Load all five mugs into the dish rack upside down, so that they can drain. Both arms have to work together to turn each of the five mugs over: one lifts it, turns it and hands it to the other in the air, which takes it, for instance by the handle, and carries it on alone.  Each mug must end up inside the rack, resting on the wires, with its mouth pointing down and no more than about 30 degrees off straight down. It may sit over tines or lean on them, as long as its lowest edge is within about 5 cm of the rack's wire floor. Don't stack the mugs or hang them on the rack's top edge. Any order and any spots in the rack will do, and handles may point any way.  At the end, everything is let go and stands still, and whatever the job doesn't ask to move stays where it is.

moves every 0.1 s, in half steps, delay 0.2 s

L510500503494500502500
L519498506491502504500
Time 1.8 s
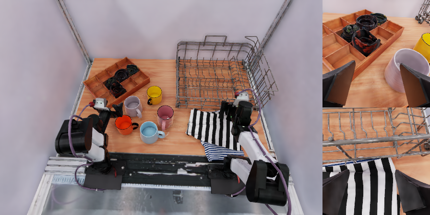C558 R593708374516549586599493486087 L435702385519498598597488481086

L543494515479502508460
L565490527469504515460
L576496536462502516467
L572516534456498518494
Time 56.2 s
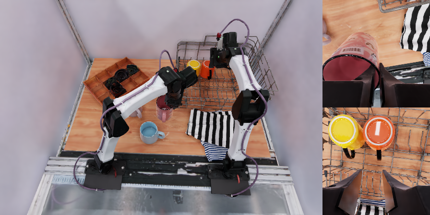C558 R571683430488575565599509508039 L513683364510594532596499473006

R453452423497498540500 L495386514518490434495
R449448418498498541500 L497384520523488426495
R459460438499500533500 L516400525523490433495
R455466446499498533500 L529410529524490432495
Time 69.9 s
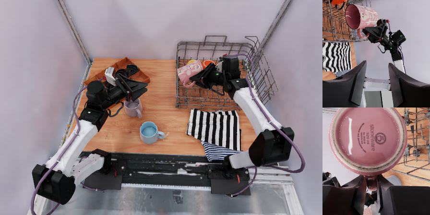C558 R539665394444550567557581487015 L483647369576504565516402487043

R522494489504460482490 L464634549459478553500
R510492483504462489490 L464624542464480549500
R511494484503462488490 L463628537462482550500
R512496486502462489490 L462630533461482551500
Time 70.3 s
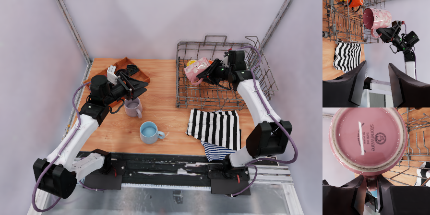C558 R549667400452557566568572487015 L483652373572518567528404496043

R520494500502464486490 L461632534460482554500
R510492493503466490490 L463626527462484550500
R510496493503466490490 L461628524461486551500
R507496492502466489490 L460630520461486551500
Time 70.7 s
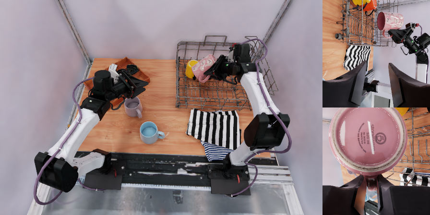C558 R559669406461563567577563486015 L481657378566530569539408503043

R516494505503466488490 L460632520459488555500
R506492501504466492490 L461624511462488550500
R507494502503468490490 L457626509462490553500
R507496502501468492490 L455626506460490554500
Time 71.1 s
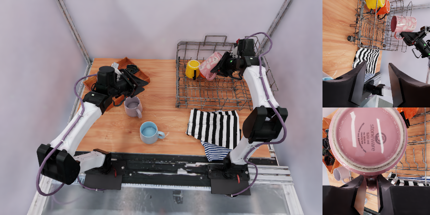C558 R569671412470568567584551485015 L480663382560542568548413511043

R512494513503468488490 L454626509460490557500
R502492506502468493490 L455622503462490553500
R503496508501470492490 L452624498460490554500
R504496509501468492490 L448624496460492557500
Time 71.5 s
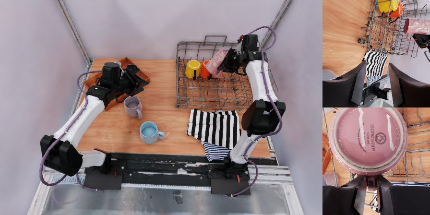C558 R579672418481571567590540484015 L480668386553552567558420517043

R511496522502470489490 L447624499458492558500
R501496514502470493490 L447618492460492554500
R503500515501470492490 L443620487459492555500
R505502516502470489490 L442618486460492557500
